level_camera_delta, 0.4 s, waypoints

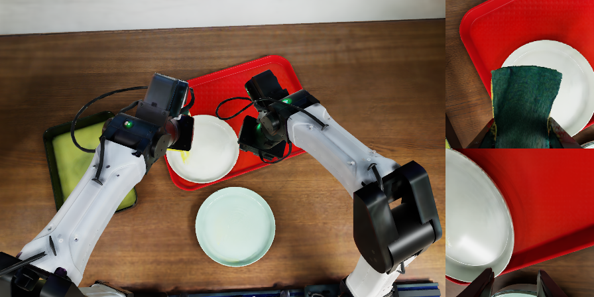R 58 799 316, -28 96 8, 92 29 -26, 31. L -104 706 325, 6 87 48, 99 0 -12, 35. Camera 889, 0 93 37, 100 0 0

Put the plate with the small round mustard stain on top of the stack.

R491523500498499499499 L505518504501500500494
